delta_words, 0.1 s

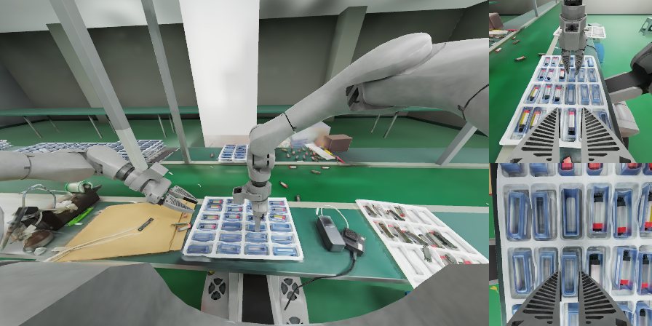R 44 540 381, 0 100 0, 6 0 100, 32. L -221 425 392, 76 65 -1, -1 0 -100, 39. Base. Camera 577, -1 50 86, 100 2 0

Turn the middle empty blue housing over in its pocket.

R down 3 away 1 open 2 L down 2 near 2 tipaway 0 open 1 B500500500
